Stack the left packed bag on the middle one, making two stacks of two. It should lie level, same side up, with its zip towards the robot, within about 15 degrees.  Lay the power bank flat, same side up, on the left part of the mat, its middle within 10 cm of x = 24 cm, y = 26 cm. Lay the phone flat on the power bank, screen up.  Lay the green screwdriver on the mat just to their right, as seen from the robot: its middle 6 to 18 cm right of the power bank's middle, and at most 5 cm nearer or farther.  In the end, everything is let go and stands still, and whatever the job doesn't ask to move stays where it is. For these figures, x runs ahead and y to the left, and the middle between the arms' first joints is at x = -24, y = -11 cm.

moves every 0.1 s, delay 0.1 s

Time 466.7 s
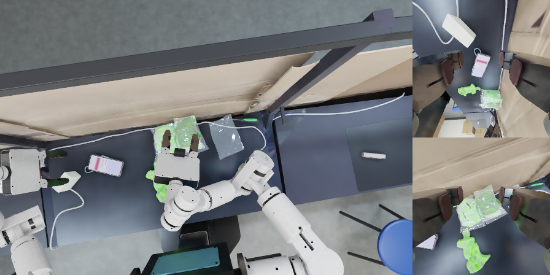C586 R479809275501580561597514480101e538771232 L349820243521598502495498600102e322773186

R519497491497508502500e498500499
R510498494499504501500e499500500
R503499498e500500500
hold
hold
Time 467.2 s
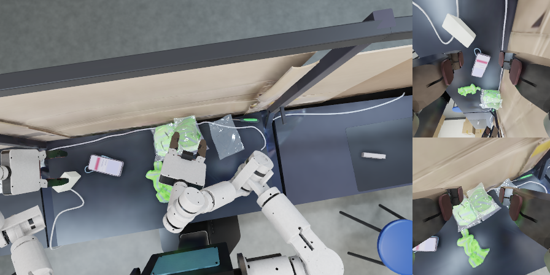C586 R486808272505582558594515470101e538772231 L349820243521598502495498600102e322773186

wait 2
R510511507499506499500e503505500
R538538526498520497500e512517501
R575569542498535493500e524531501
R608588543501543488500e531539498
R624587531504541484500e533541495
R616570516505532483500e529535493
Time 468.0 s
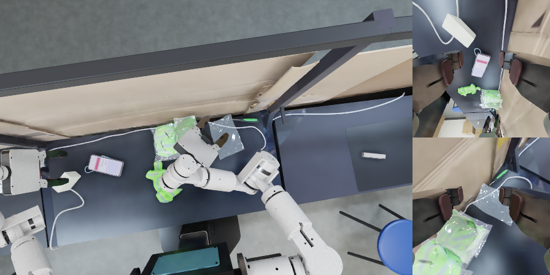C586 R521836288543578546567507426101e546783231 L349820243521598502495498600102e322773186

R579543505503520487500e519522495
R532517500501507494500e507508498
R506503500
hold
hold
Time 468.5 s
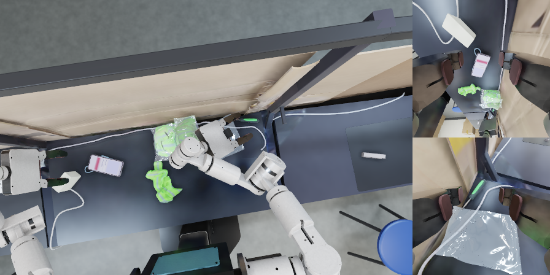C586 R548852291564568536547501412101e554792229 L349820243521598502495498600102e322773186

hold
R500502503500500500460
R500503507500500500460
R500502505500501500473
R501502505500501500476
R501503506
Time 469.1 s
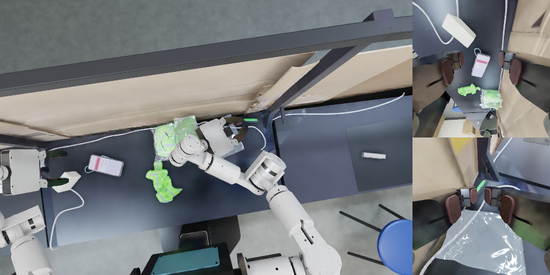C586 R548853293564568535547501412027e554791229 L349820243521598502495498600102e322773186

R501503506500500500506
R500502504
R500502504e503495505
R500502505500500500506e503494506
R502500506
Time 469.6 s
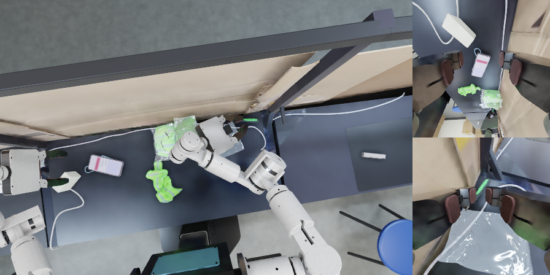C586 R547855295564568535547501412032e554790230 L349820243521598502495498600102e322773186

R501501504
R500502503500500500507
R501501503
R501501503
R500501502500500500505
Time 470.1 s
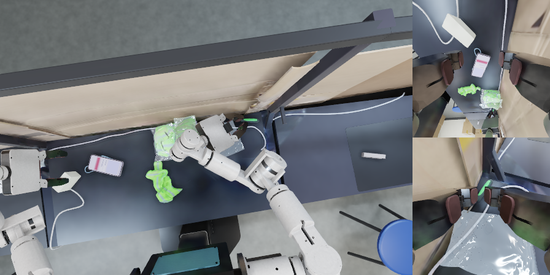C586 R548855297564568535547502412026e554789231 L349820243521598502495498600102e322773186

R500501502
R500501502
R500501502e503496505
R501501502e503495505
R501499503
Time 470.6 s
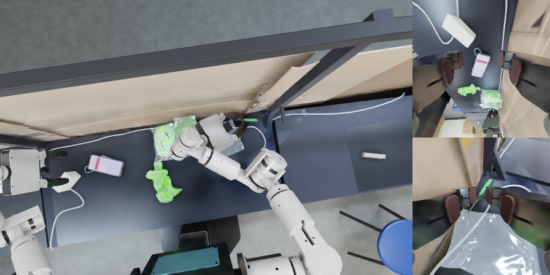C586 R548856298564568535547501412031e554788232 L349820243521598502495498600102e322773186

R501500503
R500501503500500500506
R500501502
R500501502
R500501502500500500506
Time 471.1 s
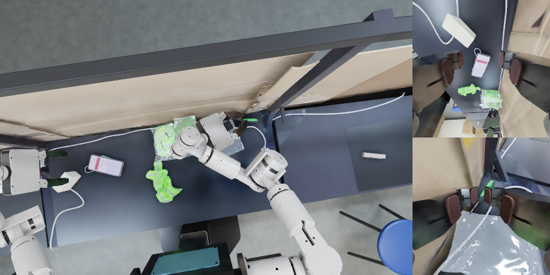C586 R548856300564568535547501412030e554787232 L349820243521598502495498600102e322773186

R500501502
hold
R500500500500500500506
hold
hold
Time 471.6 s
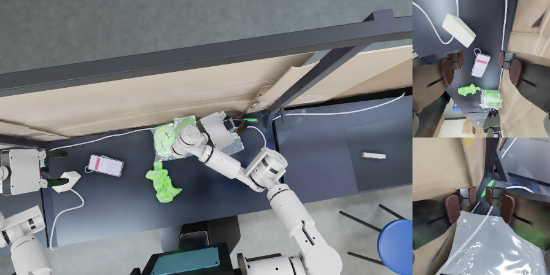C586 R548857300564568535547501412030e554787233 L349820243521598502495498600102e322773186

hold
hold
hold
hold
R501500500500500500506
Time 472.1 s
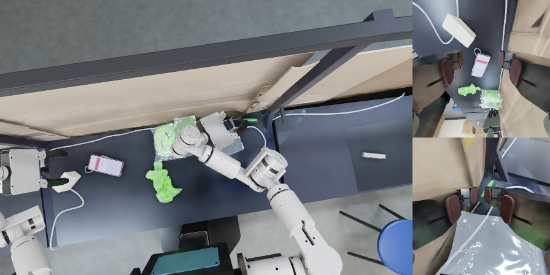C586 R548857300564568535547501412031e554787233 L349820243521598502495498600102e322773186

hold
hold
R500500500500500500506
hold
hold
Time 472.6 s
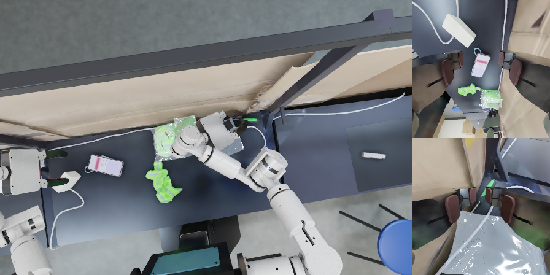C586 R548857300564568535547501412030e554787233 L349820243521598502495498600102e322773186

hold
hold
hold
hold
hold
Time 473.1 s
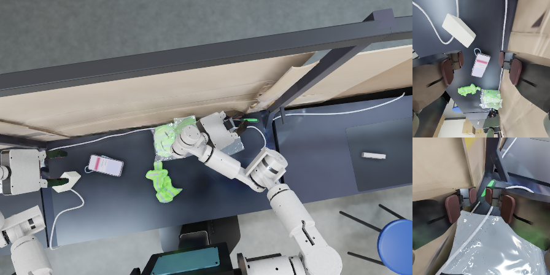C586 R548857300564568535547501412033e554787233 L349820243521598502495498600102e322773186

hold
hold
R500499500500500500505
hold
hold
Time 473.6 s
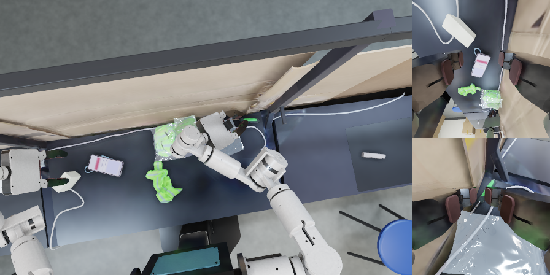C586 R548857300564568536547502412029e554787233 L349820243521598502495498600102e322773186

R500500500500500500506
hold
hold
R500500500500500500506
hold
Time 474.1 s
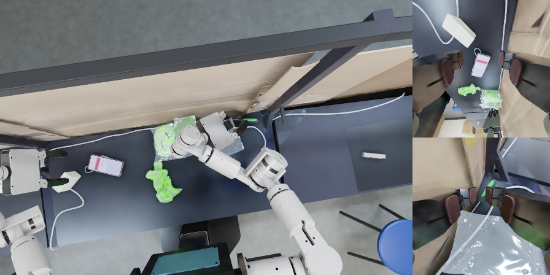C586 R548857300564568536547502412033e554787233 L349820243521598502495498600102e322773186

hold
hold
hold
hold
hold
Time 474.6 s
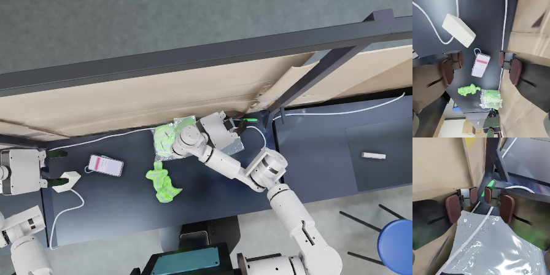C586 R548857300564568536547502412028e554787233 L349820243521598502495498600102e322773186

hold
hold
hold
hold
hold
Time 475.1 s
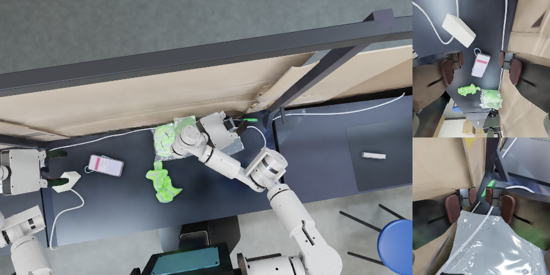C586 R548857300564568536547502412033e554787233 L349820243521598502495498600102e322773186

hold
R500500500500500500506
hold
hold
R500500500500500500505
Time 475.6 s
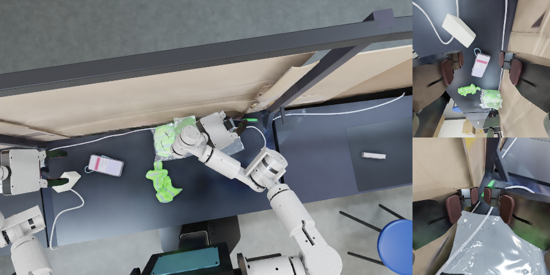C586 R548857300564568536547502412029e554787233 L349820243521598502495498600102e322773186

hold
hold
hold
hold
hold
